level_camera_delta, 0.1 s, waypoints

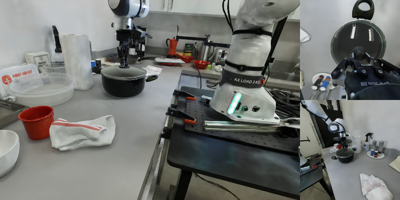R -127 195 807, 1 100 -2, -15 -2 -99, 46. Camera 352, 3 45 89, 100 -7 0

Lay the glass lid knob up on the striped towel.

R495438480502501501460
